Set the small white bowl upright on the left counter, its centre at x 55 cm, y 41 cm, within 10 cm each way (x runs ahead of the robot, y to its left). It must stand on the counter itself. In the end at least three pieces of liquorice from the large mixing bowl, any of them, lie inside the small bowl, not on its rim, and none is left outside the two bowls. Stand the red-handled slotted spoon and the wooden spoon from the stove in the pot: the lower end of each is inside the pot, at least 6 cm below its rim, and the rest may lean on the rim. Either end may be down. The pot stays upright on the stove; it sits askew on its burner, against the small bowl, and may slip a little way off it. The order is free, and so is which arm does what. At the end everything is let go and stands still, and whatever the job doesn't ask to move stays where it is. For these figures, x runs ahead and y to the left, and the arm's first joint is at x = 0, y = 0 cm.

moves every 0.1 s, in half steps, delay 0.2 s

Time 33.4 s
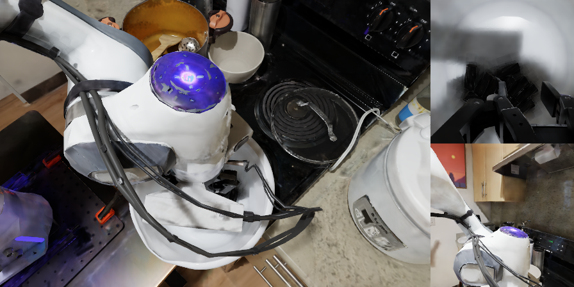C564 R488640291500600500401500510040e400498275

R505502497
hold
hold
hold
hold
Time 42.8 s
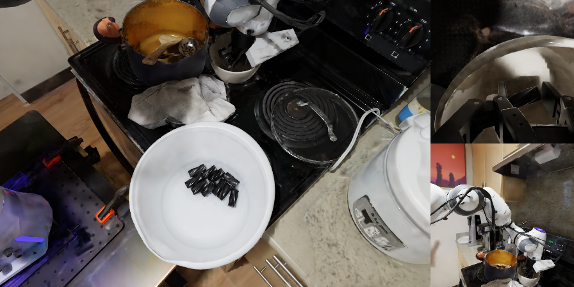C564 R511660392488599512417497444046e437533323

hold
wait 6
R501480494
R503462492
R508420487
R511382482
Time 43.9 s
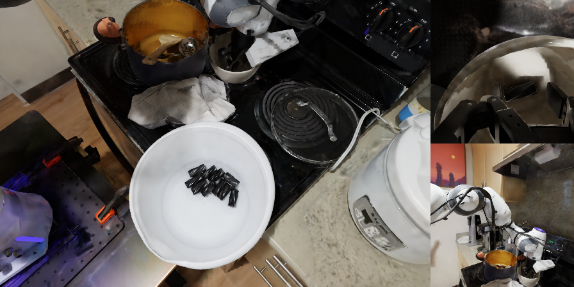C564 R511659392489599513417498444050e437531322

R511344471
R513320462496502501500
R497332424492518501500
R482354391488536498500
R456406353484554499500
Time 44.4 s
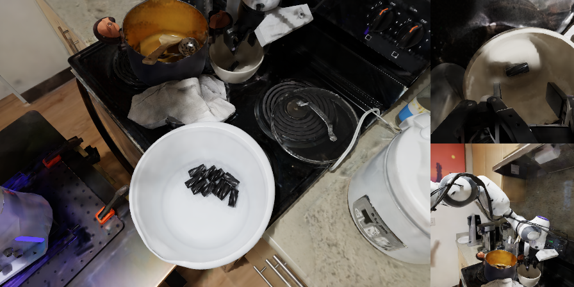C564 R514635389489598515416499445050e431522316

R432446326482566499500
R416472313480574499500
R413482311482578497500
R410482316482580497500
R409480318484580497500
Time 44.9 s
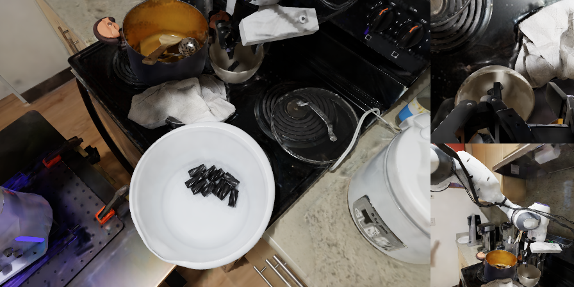C564 R508623361493599509402495481050e419508301

R411476322484580497500
R412476325486580498500
R416482325486582500500
R420488326486584502500
R426518341485586504500
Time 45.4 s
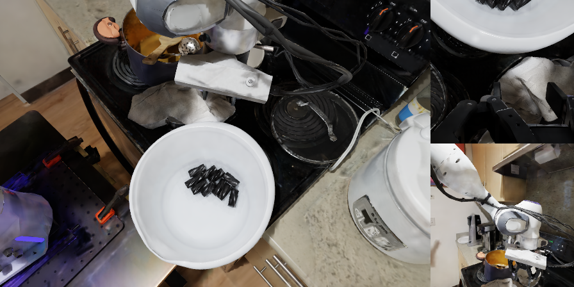C564 R495622329493600501405493531050e405499284

R429546356487588506500
R442576391487580506500
R457596420487572504500
R474586449489554502500
R487572469491540503500
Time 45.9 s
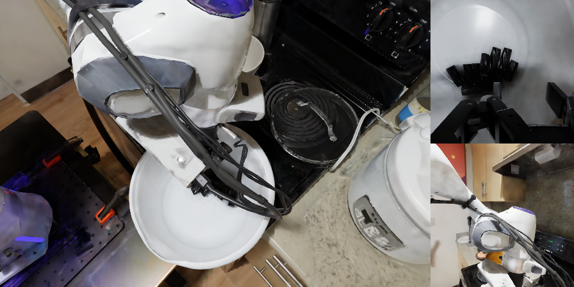C564 R483631303488599500434492574050e397498275

R499544484494526501500
R506522491496516499500
R507508495496510499500
R507500497496508497500
R507498497498508498500
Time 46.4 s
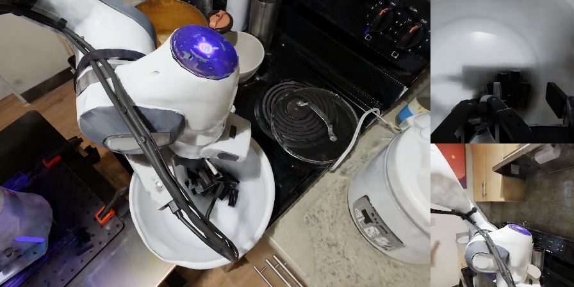C564 R480640300486599499445494583050e401498277

R507498497498506498500
R507498497
R505500497
R503500496
R503500496
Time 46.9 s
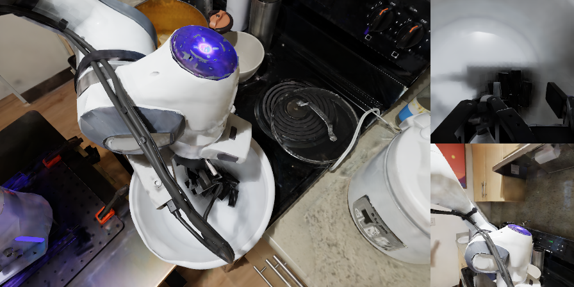C564 R481640300487599499448494585050e402498277

R503500496
hold
R497516493
R493532491498496498500
R486562485499492496500
R479586482501490494500
R478588484501490496500
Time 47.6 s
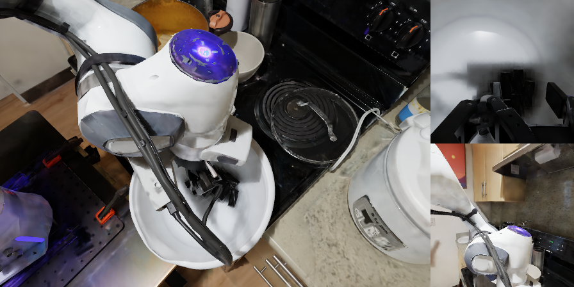C564 R481642299489599498448495585050e404499279

R484582489502492498500
R490564496502494500500
R496552501
R501542508
R504536515
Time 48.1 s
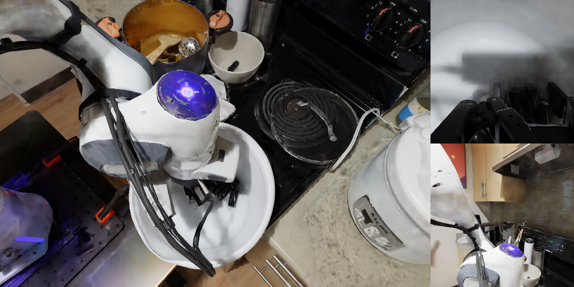C564 R479656296491600497446497584050e411501284

R509528520
R514520523
R513514520
R509510518
R506506513
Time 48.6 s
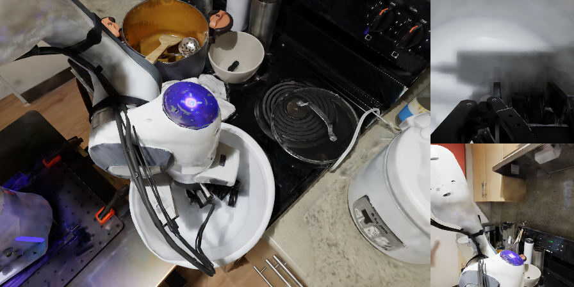C564 R480660297491600497446497584050e416503287

R502506513
R500504512
R500504512
R500504510
R501504506
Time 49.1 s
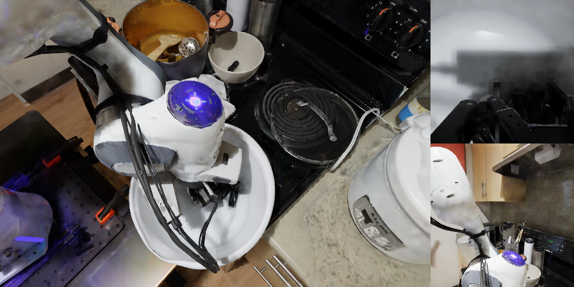C564 R481661298491600498445497584050e417503288

hold
hold
hold
hold
hold
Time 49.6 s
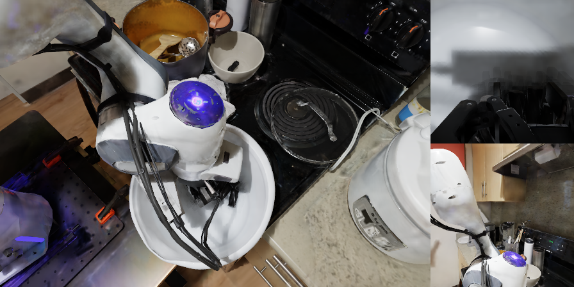C564 R481661299490600498444496583050e418504289

R498498500500500500460
R498498500500500500460
R498498500500500500460
R498498500500500500462
R498498500500500500468
R498498500500500500468
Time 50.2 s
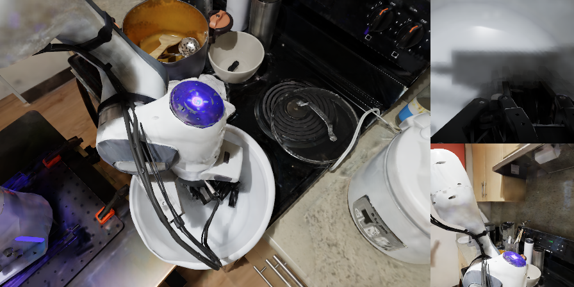C564 R481661299490600498444496583032e418504289

R498498500500500500469
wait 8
R493482495
R487464492
R491424490500496500490
R495388495502492500490
R507350505502472498490
R515326517505454495490
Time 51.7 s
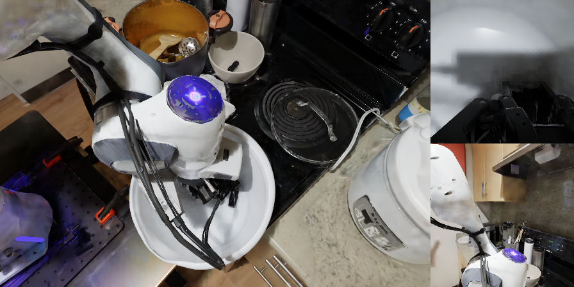C564 R481655298491600497441497581031e412502284

R526324537505436493490
R533332554507424493490
R544372587505418495490
R554408615505414495490
R562454638503416496490
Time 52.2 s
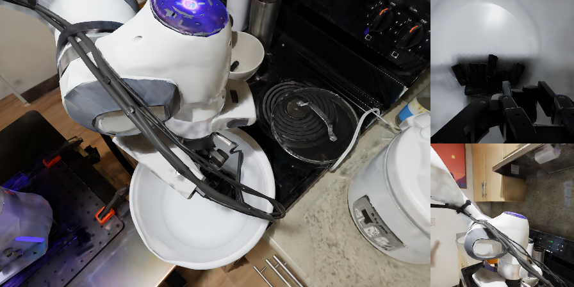C564 R486625307497600500415497553031e396497274

R565486655502420498490
R572510662502422502490
R577522665500424502490
R583526666500424502490
R585526669502426502490
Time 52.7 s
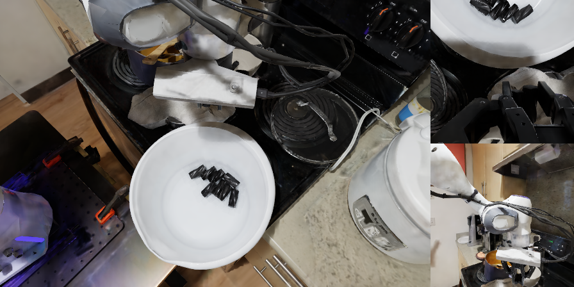C564 R495618335501600505400501503031e401499281

R585526671503426505490
R584524673503424507490
R582530672503426507490
R580538672505428507490
R566570649503440507490
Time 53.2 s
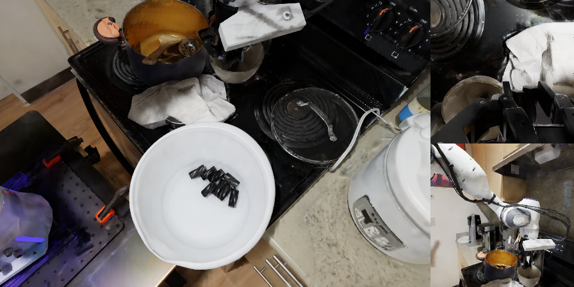C564 R507619365500600508410503457031e415506300

R554600625503452509490
R536628585503470509490
R523640557501484508490
R516634537503492507490
R513624531504496503490
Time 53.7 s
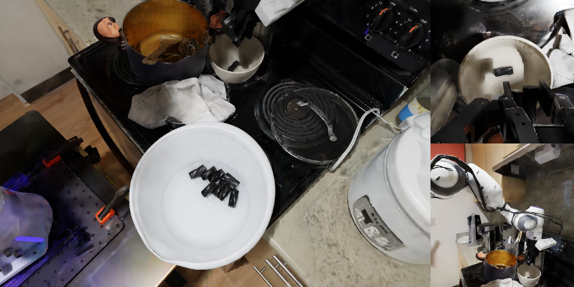C564 R512634386495600507426502433031e427518315

R510602526
R508588522
R509572518506500503490
R509564516506500503490
R512546512506500503490
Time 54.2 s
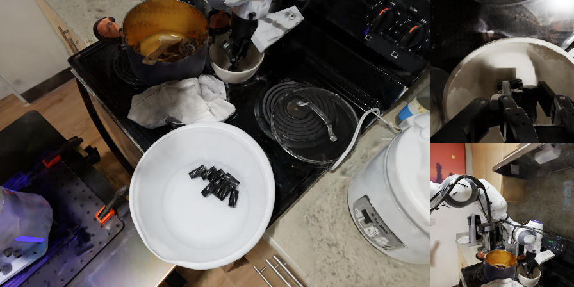C564 R511652388495600506427501431031e433526321

R512534512506500503490
R512522512506500503490
R512518512506500503490
R512516512
R510518512
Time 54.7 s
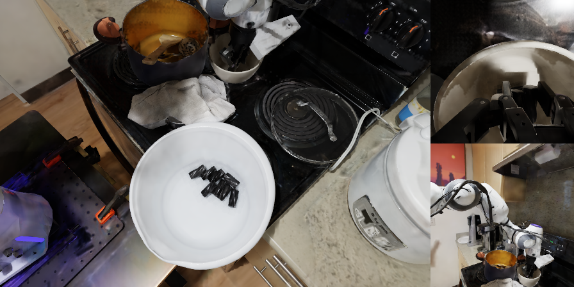C564 R511655389495600507427501431031e435529322

R511518508
R507514505
R505508505
R501502504
R499496504
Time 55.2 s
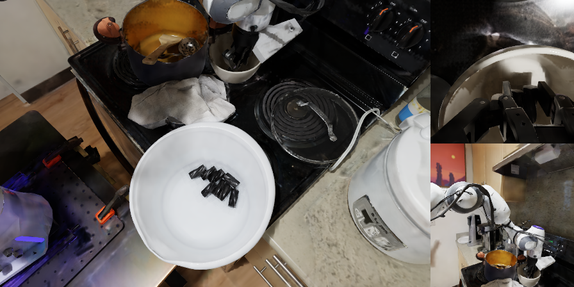C564 R513658390493599509427501432031e436531322

R498496502
R498496498
R497498495
R497498495
R497498495
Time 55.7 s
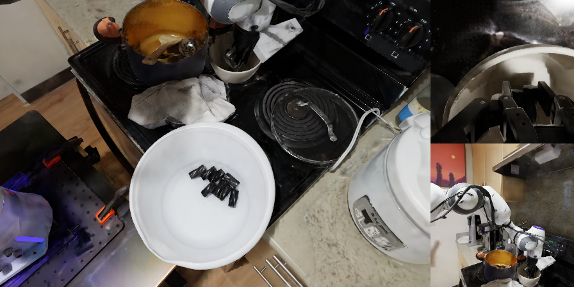C564 R513658391493599509427502431031e437531323

R497498495
R497498495
R497498495
R497498495498500500514
R497498495498500500511
R497498495498500500511
R497498495498500500510
R497498495
R496496497
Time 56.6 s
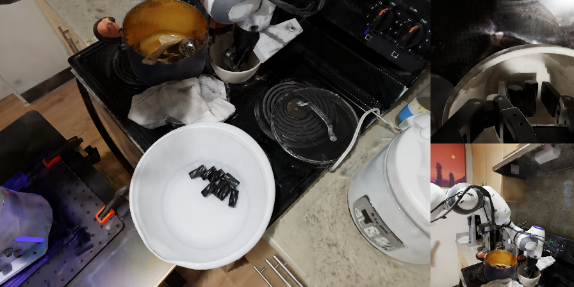C564 R513658391493599509427501431042e437531323

R498496498
R498496498
hold
hold
hold
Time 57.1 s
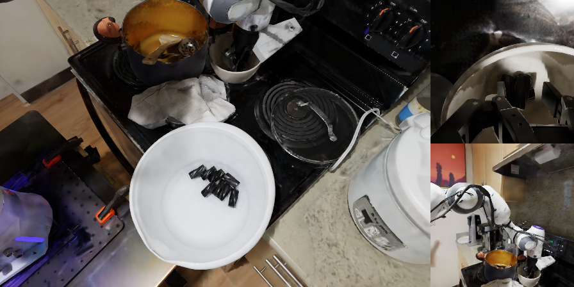C564 R513657390493599509427501431042e436531322

hold
hold
hold
R503486496500498500500
R503470494500494500500
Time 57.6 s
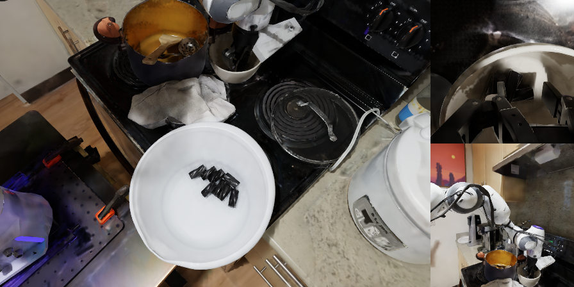C564 R513657390494599509428501431042e436530322

R504438489502488498500
R503412482502480498500
R484406465505476495500
R464408449506474489500
R434440432509474481500
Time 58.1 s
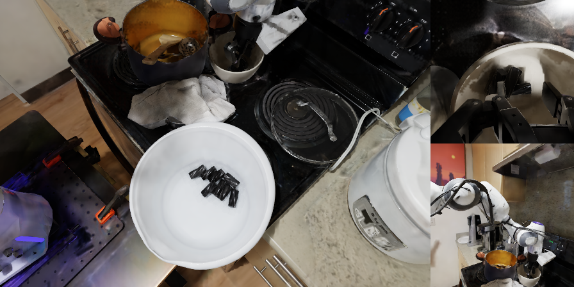C564 R514648389496600509432504427042e433525319

R415468427511476473500
R415508437510480475500
R421534452510484479500
R449550477509488485500
R477558494506492491500
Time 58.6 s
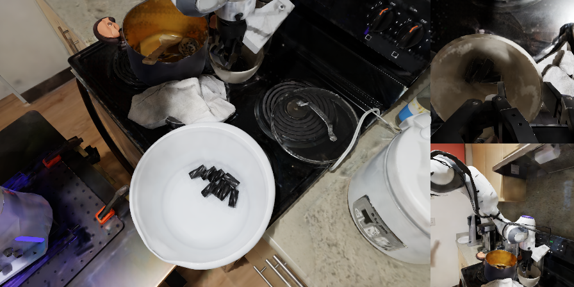C564 R503642378507599513441515420042e424514311

R497552506505494495500
R510548514503494496500
R515536517505494497500
R515524519505496497500
R515514519504496499500
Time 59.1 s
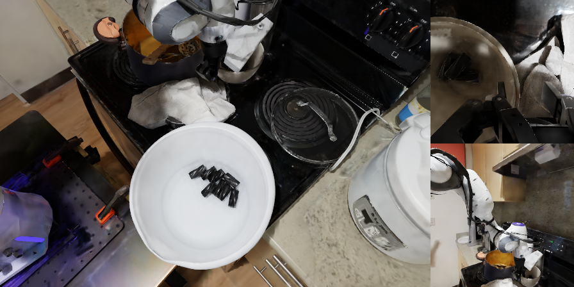C564 R499651376510599514444517419042e423513311

R515508517
R515506517
R515506517
R513508516
R512508512
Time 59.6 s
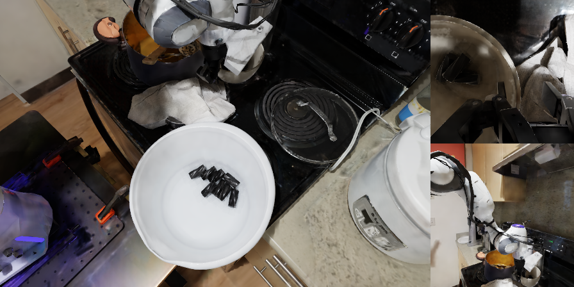C564 R499652377511598514445518419042e424514311

R507506507
R503504505
hold
hold
R498496500
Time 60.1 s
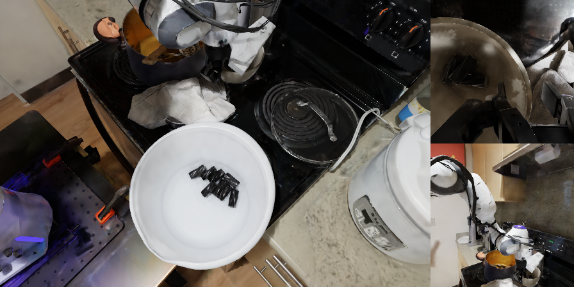C564 R501653378510598516445519419042e426515312

R498496498
R498496498
R496498497
R496498497
R496498497
R496498497
R496498497500500500460
R496498497500500500460
R496498497500500500461
R496498497500500500470
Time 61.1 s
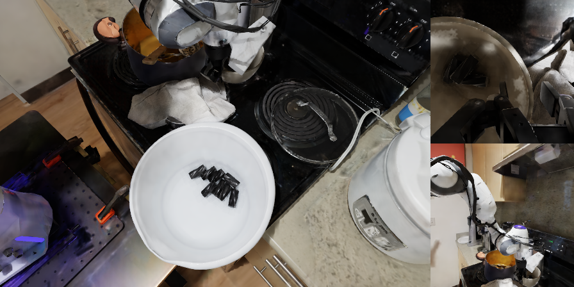C564 R501653378510598516445519419030e426515312

R496498497500500500480
R496498497500500500488
R498498498500500500493
R499498496500500500493
R499498496500500500493
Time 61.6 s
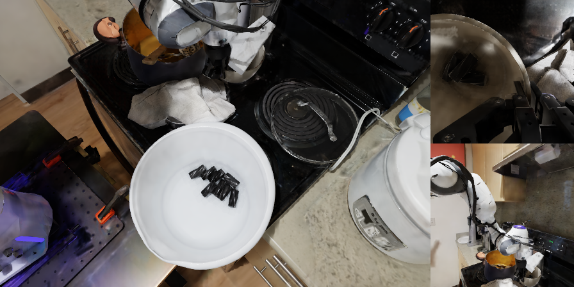C564 R501653378511598516445519419007e426515312

R498498498
hold
hold
hold
hold
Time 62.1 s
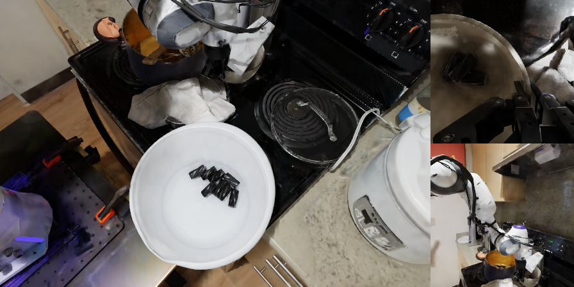C564 R501653378510598516445519419007e426515311

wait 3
R511494486
R521488471
R540482446
R553476428
R560450421
R560426423
R539376450
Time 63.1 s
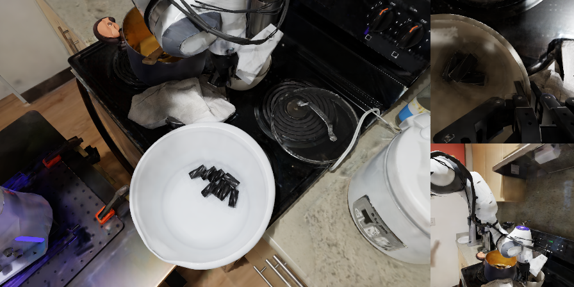C564 R507652368511598515445519418007e426513308

R520336477
R495312505
R476302520
R440326541
R409356558
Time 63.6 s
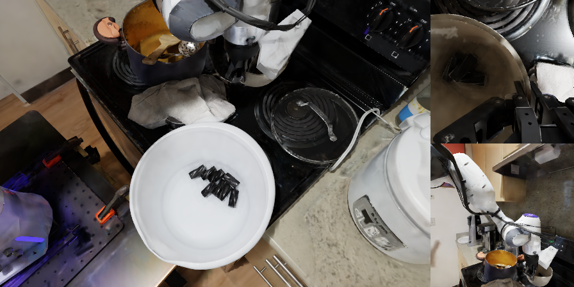C564 R511628362510598517446519418007e418506298

R379394577
R362422584496504497493
R353444587496506497493
R356454585496506497493
R358462583496506497493
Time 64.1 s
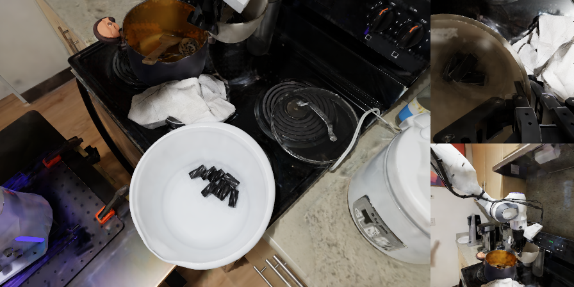C564 R490608376509598517447519417007e403500291

R360468582497506495493
R362474584499508496493
R364478584499508496493
R364480586499508496493
R365480591499506494493
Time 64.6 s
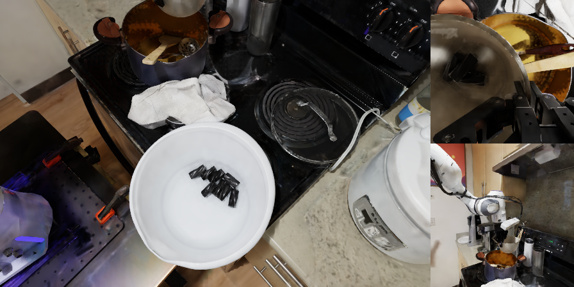C564 R460605393508598516447518417007e394498290

R365480593499506494493
R366480595501506494493
R369484601501506496493
R370490608501506496493
R373508612500508498493
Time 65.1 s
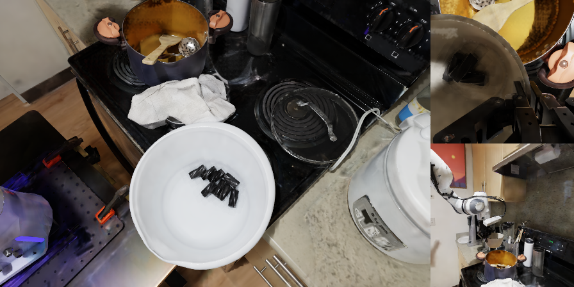C564 R430605407509598516447518417007e391498292

R375524617500508498493
R381552616500508498493
R387574615500506498493
R402602609502506498493
R413624605504506501493
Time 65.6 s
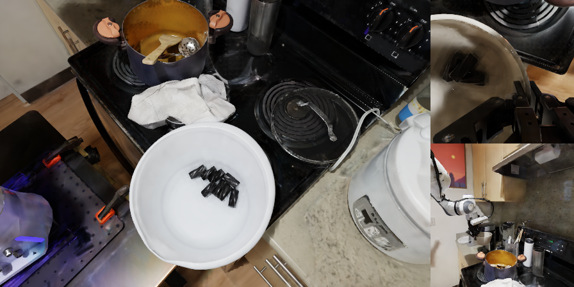C564 R404612421510598514447517417007e392501303

R424640599506506501493
R429648593506506501493
R445648584506506499493
R459646576506506499493
R477628565507506497493
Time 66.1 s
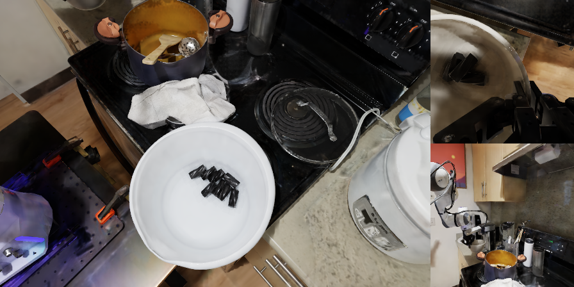C564 R388637431509599513447516417007e397511322

R493612556507506497493
R500582549507506497493
R503556543507504497493
R503538541509504495493
R502528539509504495493
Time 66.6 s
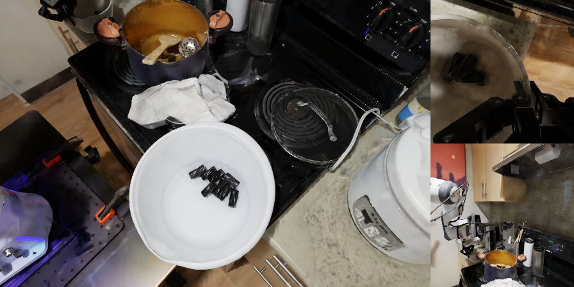C564 R385659434508599512446515417007e398521335

R500524536509504495493
R501524533507504495493
R501518533507504495493
R501512533507504495493
R501508533507504497493
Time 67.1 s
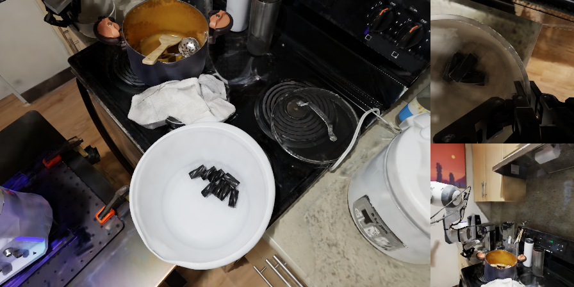C564 R385663435509599513446516417007e398525338

R499508530507504497493
R499506528507504497493
R499506528507504497493
R500506524505502497493
R499504518
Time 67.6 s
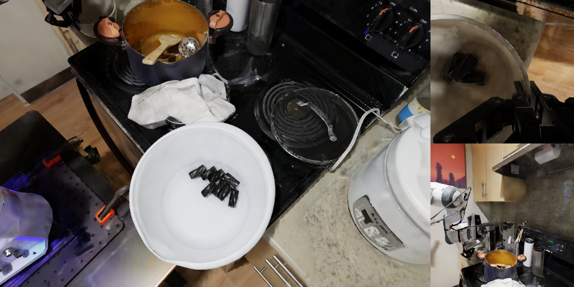C564 R385664437510599514445517418007e398526339

R500502510
hold
hold
R503500496
R501500494
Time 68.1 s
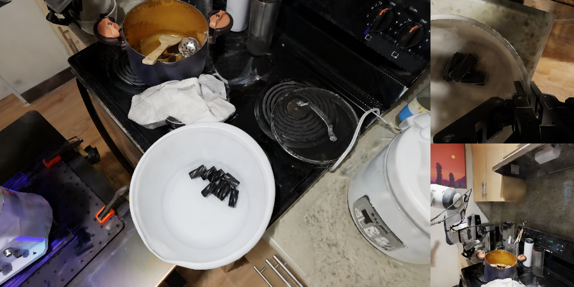C564 R385664439511598516445519419007e397527341

R501500496
R501500496
R501500496
R501500494
R501500496
R501500496
R501500496500500500535
R501500494500500500535
R501500494500500500532
R501500494500500500524
R501500494500500500516
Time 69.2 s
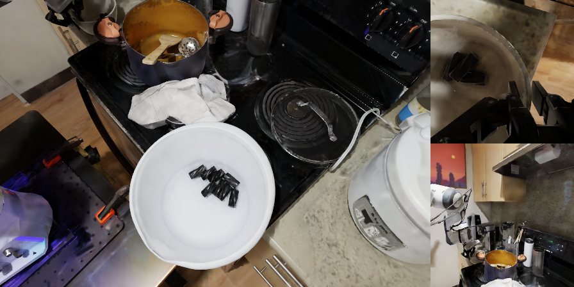C564 R385664439511598516445519419026e397527341

R501500494500500500507
R499500494
R499500496
hold
hold
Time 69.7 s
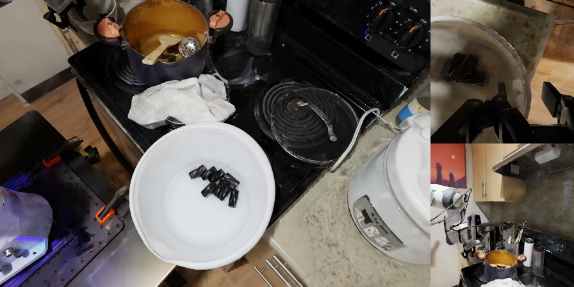C564 R385664439511598516445519418042e397527340

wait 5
R498486498
R497470495
R494440489
R491416482
R489388472
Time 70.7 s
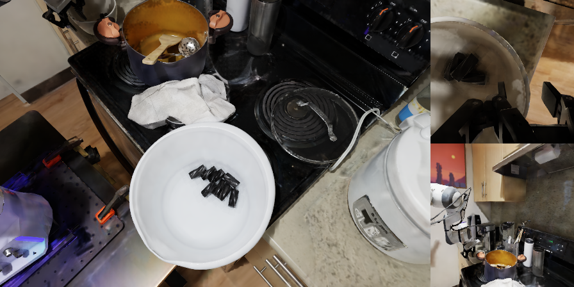C564 R385661439511598517445521419042e397524338

R488372463494500501500
R491372458491500503500
R493382456491498503500
R497410461491496503500
R496436465493496503500
